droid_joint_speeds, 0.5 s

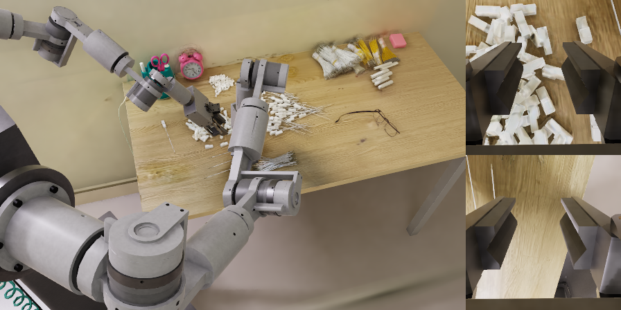R joints 156 -92 -109 -43 24 102 53, 509 -118 127, 1 0 -100, -31 -95 0, 33. L joints 32 88 -4 -58 -30 57 -56, 589 68 50, 50 -14 -86, -54 -82 -18, 29. Camera -33 -652 1188, 40 43 -81, 73 -68 0

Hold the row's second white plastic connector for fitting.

[0.00, 0.00, 0.00, 0.00, 0.00, 0.00, 0.00, 0.54, -0.09, 0.02, 0.39, 0.04, 0.11, -0.22, -0.75, 0.59]
